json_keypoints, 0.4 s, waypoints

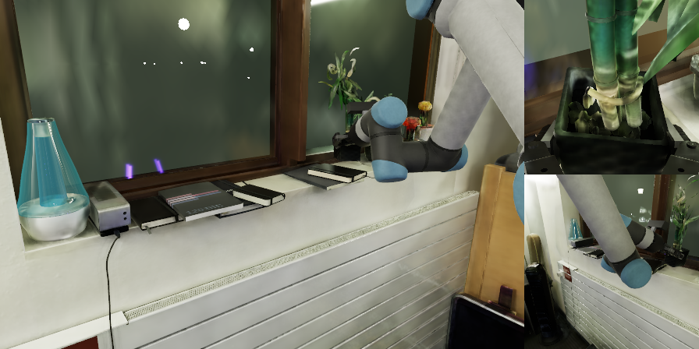R 754 -255 86, 79 -42 -45, -47 -88 0, 61. Camera -20 620 312, 79 -56 -27, -58 -82 0
{"arm": {"points": [659.0, -204.1, 139.3, 772.7, -219.2, 85.7, 734.5, -290.5, 85.7]}}

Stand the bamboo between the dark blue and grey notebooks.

{"arm": {"points": [586.4, -144.2, 232.1, 694.7, -160.2, 178.9, 681.4, -198.6, 178.9]}}
